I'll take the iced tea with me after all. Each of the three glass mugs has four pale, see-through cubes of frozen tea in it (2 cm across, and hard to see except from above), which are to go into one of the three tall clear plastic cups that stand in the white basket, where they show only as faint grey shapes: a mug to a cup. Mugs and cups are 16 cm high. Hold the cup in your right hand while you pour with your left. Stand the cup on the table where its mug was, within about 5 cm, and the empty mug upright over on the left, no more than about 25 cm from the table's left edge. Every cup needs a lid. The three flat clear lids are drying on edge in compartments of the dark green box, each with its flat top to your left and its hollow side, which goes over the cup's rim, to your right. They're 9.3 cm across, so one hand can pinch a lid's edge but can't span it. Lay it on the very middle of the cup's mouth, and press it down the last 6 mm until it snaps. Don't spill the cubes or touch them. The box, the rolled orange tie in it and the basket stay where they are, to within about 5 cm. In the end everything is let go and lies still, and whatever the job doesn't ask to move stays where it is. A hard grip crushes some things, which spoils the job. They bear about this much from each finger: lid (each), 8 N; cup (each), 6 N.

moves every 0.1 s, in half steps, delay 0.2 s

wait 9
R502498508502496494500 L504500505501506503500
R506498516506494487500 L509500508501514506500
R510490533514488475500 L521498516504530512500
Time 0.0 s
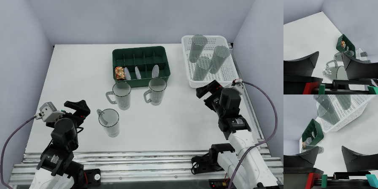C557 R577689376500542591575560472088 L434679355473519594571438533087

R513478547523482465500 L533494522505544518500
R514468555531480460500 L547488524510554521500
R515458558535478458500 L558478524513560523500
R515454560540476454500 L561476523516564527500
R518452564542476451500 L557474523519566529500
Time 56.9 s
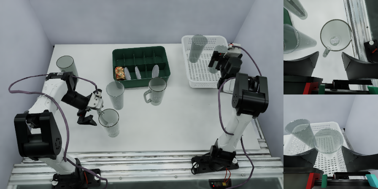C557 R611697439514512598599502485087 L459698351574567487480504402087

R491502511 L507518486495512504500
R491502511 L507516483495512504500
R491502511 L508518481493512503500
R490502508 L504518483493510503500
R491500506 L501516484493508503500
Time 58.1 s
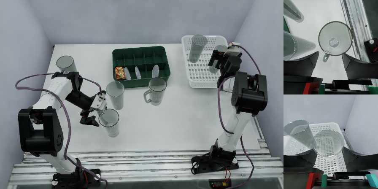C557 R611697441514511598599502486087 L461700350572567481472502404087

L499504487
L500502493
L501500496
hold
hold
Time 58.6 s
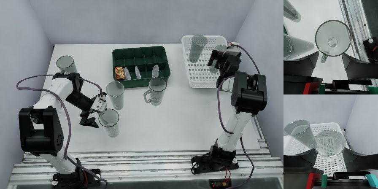C557 R611697441514511598599501485087 L461701349571567479470501404087

R500502500497500501495 L501498498498500499460
R500502500497500501495 L501498498498500499460
R500502500497500501495 L500500500498500499460
R498502499497500501495 L500500500500500500460
R499504497497500501495 L500500500498500499460
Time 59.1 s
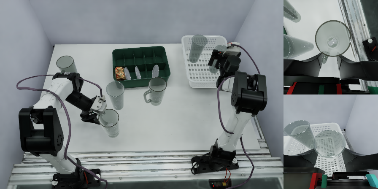C557 R611697441515511598599501485083 L461701348571567478470500405047

R498500499500500500495 L500498500498498499471
R498500499 L501498506501498498488
L501498506503498499488
L501498506503498499488
L501498506
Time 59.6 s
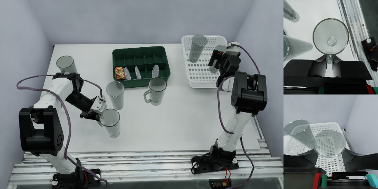C557 R611698441515512598599501485079 L461701347570567477470499405013

L501498506
L501498506
L501498506
L501500506
L501498506
L501498506
L501500506
L501500506
L501500506
L501500506
L501500506
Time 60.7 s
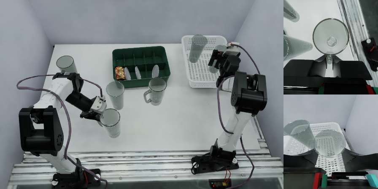C557 R611698441515512598599501485079 L461701347570567477470498404013

hold
R501486498 L509470501500498493490
R501472498 L516444498499496487490
R499462497 L526416500501494484490
R498454496497500501500 L536390500498492482490
R498450496 L543378492493490478490
R491450492494500501500 L557372490492488476490
R484452487493498503500 L567372489493488471490
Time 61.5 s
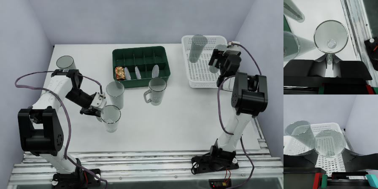C557 R610696441515513598599501485079 L462697352571568482471504404013

R479450484493498503500 L575370494495486471490
R486454488 L565386492495488471490
R474438478496498502500 L575372506505488467490
R460426466496496502500 L585358520515490462490
R465434470 L574372518518492466490
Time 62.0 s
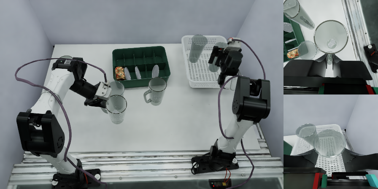C557 R607689438513516598599502487079 L469684356574566486476507403013

R459426464499496502500 L583354526529494459490
R461440458495496504500 L583344533537494455490
R470470466491498503500 L570364524531496460490
R473470465492498504500 L568358531539500456490
R471478467492498504500 L564356530542502454490
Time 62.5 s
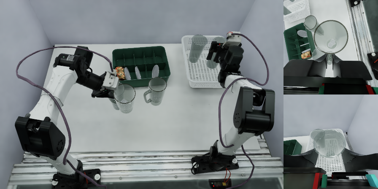C557 R599675432509514599600501491079 L479671362579562496482517403013

R475486469492498504500 L558362528545502458490
R468478462494496506500 L561350538554502454490
R479486470494498506500 L551362524549506458490
R474488464491498506500 L551356531555506457490
R481500471491498506500 L543376521547508461490
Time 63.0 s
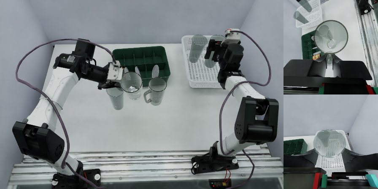C557 R594668428506514599600501494079 L486663368584554507490529405013

R469496460489496505500 L547376534552506460490
R461488453491494506500 L550368545561506459490
R447484442491490506500 L551358560568502454490
R461490453491492506500 L544360546565504459490
R461496450489492505500 L543348552571502458490
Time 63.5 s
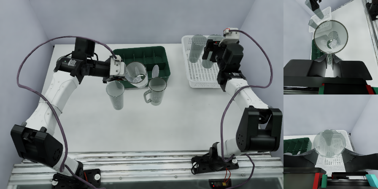C557 R587662422501514599600502498079 L492656376589541519500543410013

R476514467488496504500 L531354533565506466490
R480520472487498506500 L528358526563506470490
R468512462489494505500 L532356538566502469490
R455504449488490507500 L539358554569498464490
R461502453489490505500 L534366546564500468490
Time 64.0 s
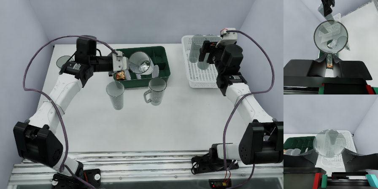C557 R580657416496513599600503504079 L496651385592529527508553416013

R465498458492492504500 L530370553563496470490
R462508456489490505500 L527372561563492470490
R446512448488486507500 L530370570564490468490
R441508444489484505500 L529370569564488468490
R437506442491482506500 L524368566563486470490
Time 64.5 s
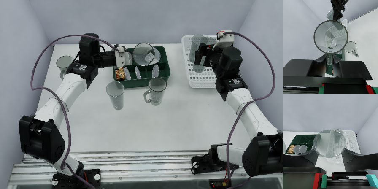C557 R571654408488514598599504512079 L502646392594514531516562423013

R463514461489490505500 L511362545561486473490
R481526478488496504500 L503352528560488475490
R498530492487500501500 L498344513560490477490
R505530496487502501500 L496346507559492479490
R505528496489502502500 L497352505555492481490
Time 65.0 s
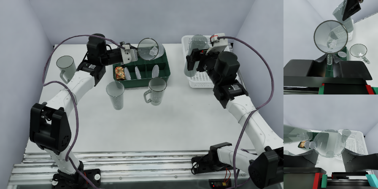C557 R561651400477513596597506523079 L506649401594508534522563425013

R480520480489494502500 L502352518558490478490
R479516481492494502500 L502356518555490479490
R465506472493490503500 L506362523555490479490
R448498466498482503500 L507382529550492478490
R432496458499476504500 L511400534543492478490
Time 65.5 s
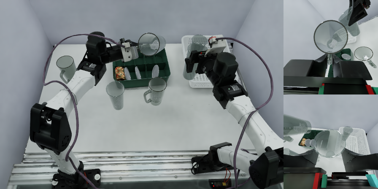C557 R559653398475517595597508524079 L507641403593501536526568432013

R429494458501476506500 L510412535540490479490
R424496462500472507500 L505412532538490479490
R421498467498470506500 L503404528540488479490
R420498472500470507500 L499394523542490480490
R412498478500464507500 L500390519544490481490
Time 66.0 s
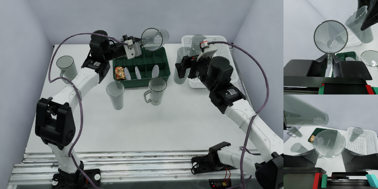C557 R547652391461516591592510538079 L510640407593495536529570435013

R404500485502462508500 L501392517542490480490
R407498492502462508500 L500398514541492481490
R404492497503460509500 L501406513538492482490
R406484501507462512500 L500412514536492485490
R428474503508470513500 L498412511536492485490
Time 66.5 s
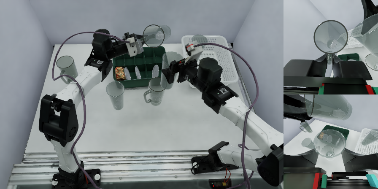C557 R533655388445518582584513553079 L512638410593492537531571437013

R433466507510472514500 L495408508536492485490
R441464509510474511500 L492408504536492485490
R448462509510478511500 L489406505536490485490
R452458511510480511500 L489406505536490485490
R454458508510482511500 L489406505536490485490
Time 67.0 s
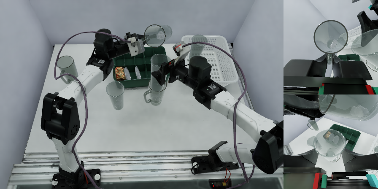C557 R522659388433518572574516565079 L514639412593492537531571437013

R454456508510482511500 L491410503536492485490
R462460504511484509500 L493424500532494488490
R471460500509486508500 L494444498525496490490
R478456497509490508500 L497464498519498493490
R481450500511492509500 L497478498512498496490
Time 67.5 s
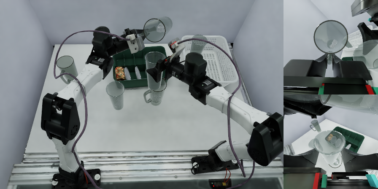C557 R516658391428515568569516570079 L513632413591486538535575444013

R483446501512492510500 L498486499508498498490
R483442503513494509500 L498494499
R486444503513494509500
R486448503512494508500
R487456501510494507500
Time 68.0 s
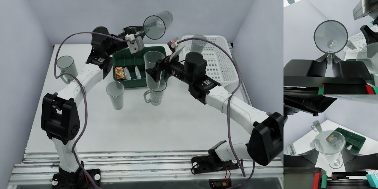C557 R515656391426513566568517572079 L513627412590480538538578450013

R487460501510494507500
R487460501510494507500
R487462501510496507500
R489464502508496505500
R492476502505496503500
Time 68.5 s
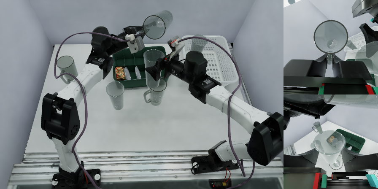C557 R515655391426512566567516572079 L513627413590480538538578451013

R497490501
hold
R502508501
R502508501
R502506501
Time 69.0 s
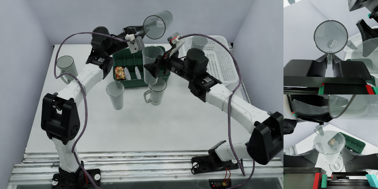C557 R513650391424507564564515575079 L513627413590480538538578451013

R502506501
R501506498
R501506498
R501506498
R502506501
R502506501
R500504500
R501506498
R501506498
R502504501
R500504500
R502504501
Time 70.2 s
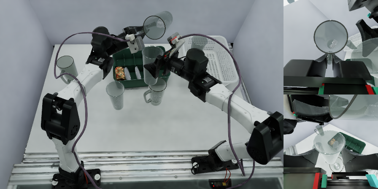C557 R513650391424507564564515575079 L513628413590480538538578450013

R501504498 L501496498
R502504501 L501496498
L498496499
L498496499
L498496499
R506498499 L499494497509500504490
R513494499 L499492497519500508490
R517490497 L501488496533500512490
R521484497 L503486492544500517490
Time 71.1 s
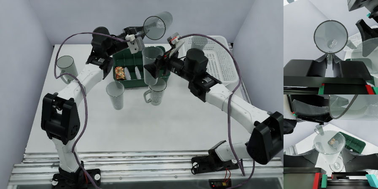C557 R513650391424508564564515575079 L513628413590481538538579451013

R521480497 L504486491546500518490
R517478497 L505486489544502517490
R511476495505500503500 L505488489541502517490
R508478496505500503500 L506488487539504516490
R509478497505500503500 L504488486538504515490
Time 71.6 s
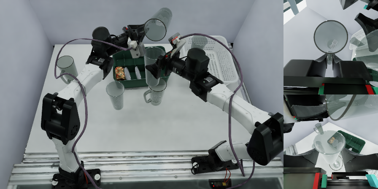C557 R514651391424510564565516574079 L512627413591481537532589466013

R509478497505500503500 L504488486536504514490
R508480498 L504488486534504513490
R506486499 L503488488534502513490
R502494501 L503490488533502512490
L503490488533502512490
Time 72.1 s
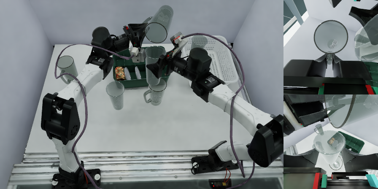C557 R515649391424508564565516574079 L513625412593482533524596484013

L504490486531504511490
L504490486531504511490
L504490486531504511490
L504490486531504511490
L504490486529502510490
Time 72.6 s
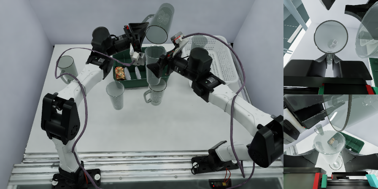C557 R516649390424508564565516575079 L513624410594483530518598501013

L504490486529502510490
L503490488531502508490
L504490486531504508490
L505490484532504509490
L505490484532504509490
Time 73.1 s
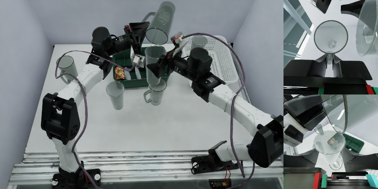C557 R516649390424508564565516575079 L514623410595483528514598514013

L504490483534504510490
L504490483534504510490
L505490482535504509490
L504488483537502510490
L505488482541502510490
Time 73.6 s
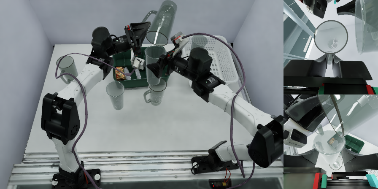C557 R516649390424508564565516575079 L514622408596484524508595530013

L504488479546502511490
L504488479541504510490
L506490480535504509490
L504494483524504506490
L502496489517504504490
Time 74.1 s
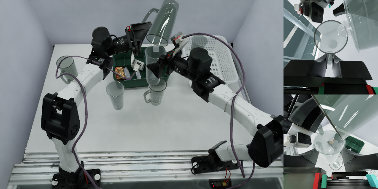C557 R516649390424508564565516575079 L515621406596484521503587549013

R500496500 L501496491511504502490
R500496500 L503498492508504503490
L502498494506504502490
L501500496
hold
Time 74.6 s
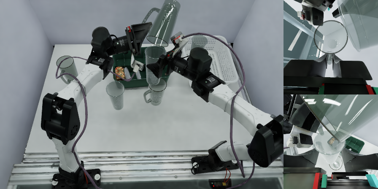C557 R516649391424508564565516575079 L515620404597485519502583555013

hold
hold
L499502504
L498502506
L498502506
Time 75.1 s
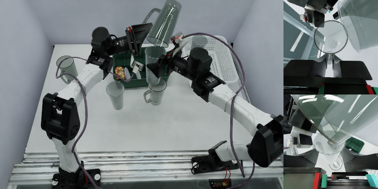C557 R515649391424508564564516575079 L516620403597485517503582557013

L495488504491498496490
L491474503484498492490
L477460506469498485490
L464448507457496479490
L445446511451492473490
R502502501500502500500 L429446513450488470490
R495504497499506497500 L412462514452482471490
R488508492501508496500 L407488513451480473490
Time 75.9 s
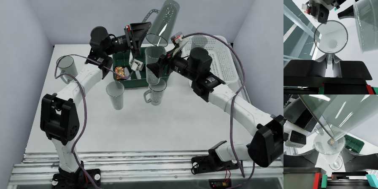C557 R515649391424508564564516575079 L513618404597483519509592539013

R474512478500508493500 L410522513445480474490
R461514465499508490500 L417546513442480476490
R455516456500508488500 L421558511443480477490
R455516451503508488500 L422560506445480478490
R460518452505510489500 L423554500450480477490
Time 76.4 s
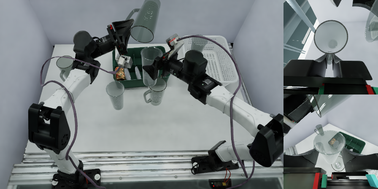C557 R510649387425508566566514573079 L498617404591478534518597515013

R464518453504510491500 L423548493455480478490
R466524454505512492500 L425548487458480480490
R468530455504512493500 L427548483460480481490
R468538455506512494500 L430552483460480481490
R468552458506512494500 L432560484457480481490
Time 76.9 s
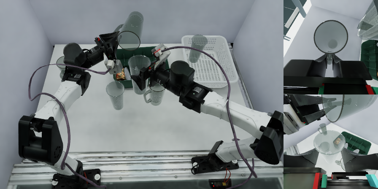C557 R499649376426508567567510573079 L484628402585481549527596490013

R469564460504512493500 L433570485454480482490
R466570461503510495500 L433578485452480483490
R466574464503510495500 L433584485452480483490
R466574464505510496500 L434584483452480483490
R466574464507510497500 L436586482452480483490
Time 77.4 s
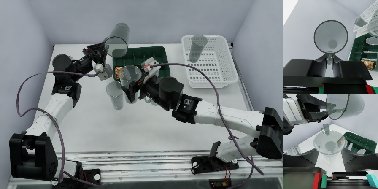C557 R490653366427505568568509572079 L472635397577485562537590476013

R468574465507508497500 L438584481452482483490
R466576464507508497500 L436588477450480481490
R466576464507508500500 L435590474450480481490
R471570467506508499500 L444588475454482482490
R474570471506508499500 L449588476454484482490
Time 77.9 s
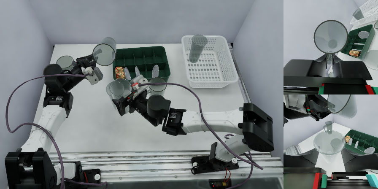C557 R481664358428502570570507571079 L459646392567494574548580463013

R475566472506508499500 L450588477453484481490
R473568472507508497500 L448590473451484480490
R470576469508506496500 L445590471451482480490
R473572472507504497500 L443592467451482480490
R475564476506504499500 L444594468449482479490
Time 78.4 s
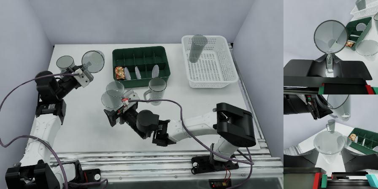C557 R472674352430498571571507570079 L447655388556505583559567456013

R482552481 L445598467448482478490
R483546482 L447600465447482475490
R487540484 L448598463445482474490
R489538488504500498500 L450594463447480472490
R492536490 L452588464448480470490
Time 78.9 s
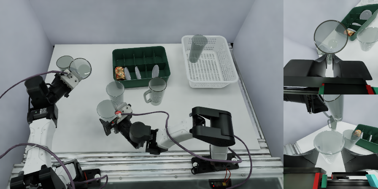C557 R467685348431497572572505569079 L433666383542520589571553454013

R497536491 L454580465449480471490
R500534493 L452574468450478470490
R501534491502498494500 L449570471450478467490
R504534491501498491500 L448570473450476467490
R505536492501498491500 L451574473449476464490
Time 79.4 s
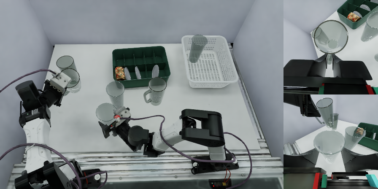C557 R465690347431496572572506569079 L420677377529538588582538457013

R505538492502498489500 L458570473454478465490
R505542492500500488500 L465566477456480464490
R508542491502500487500 L476560482465484465490
R508540491502498487500 L483556489471486467490
R508536491500498488500 L498546492479492470490
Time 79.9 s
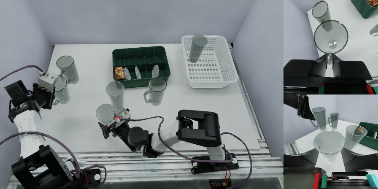C557 R464692347431496572572506569079 L405687373514556582593522469013

R508534491500498488500 L513548492484496470490
R508534491500498488500 L522546493485500471490
R510534492500498488500 L526548493487502472490
R510534492500498488500 L526554493487502472490
R510534492500500488500 L524558492487502472490
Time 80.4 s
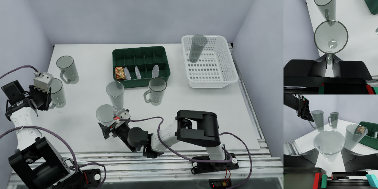C557 R464693347431496572572506569079 L400691372510561579595518474013

R510534492500500488500 L525562490486502470490
R510528492500500488500 L528566490486502470490
R508518496500500493500 L529568488486502470490
R504508501 L532564488486502470490
R502504501 L532556488488502471490
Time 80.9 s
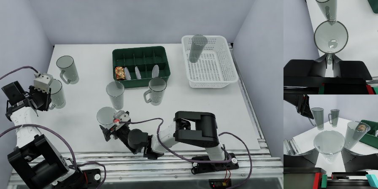C557 R465696346430498572572503570079 L399693372510561578595517475013

L531548489488502471490
L531546489488504471490
L531544489488504471490
L532546488488504471490
L534540489489504473490
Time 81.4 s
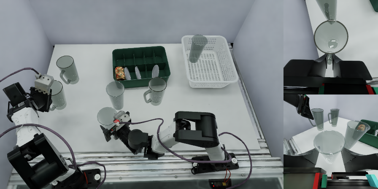C557 R465697346431499572572502569079 L399696372510562578595516475013

L535526490494506477490
L532510495498506482490
L528508494497506486490
L520506494497504491490
L513506494496504495490
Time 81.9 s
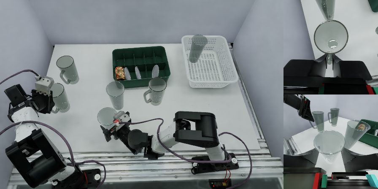C557 R465697346431499572572502569079 L400700372514564576597508475013

L506504494
L503504495
L501504496
L501504496
L501504496
